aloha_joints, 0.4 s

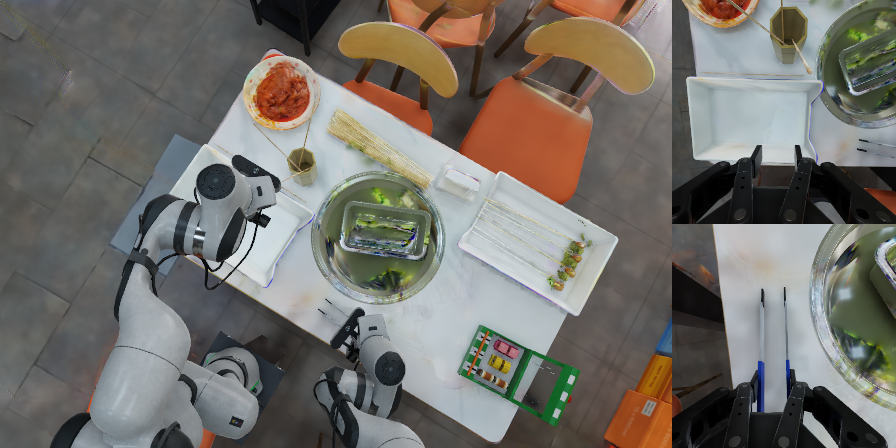R joints 35 6 15 -158 34 173 -66, 284 33 48, 4 21 -98, 99 -13 2, 40. L joints 6 -21 14 -140 6 119 15, 400 431 279, -1 0 -100, 0 -100 0, 45. Camera 352 144 1475, 12 8 -99, 52 -85 0
[0.100, -0.364, 0.237, -2.442, 0.111, 2.069, 0.265, 0.51, 0.619, 0.102, 0.264, -2.763, 0.591, 3.014, -1.149, 0.45]

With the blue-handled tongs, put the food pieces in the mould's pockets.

[0.100, -0.364, 0.237, -2.442, 0.111, 2.069, 0.265, 0.51, 0.570, 0.209, 0.324, -2.730, 0.667, 3.096, -1.235, 0.44]
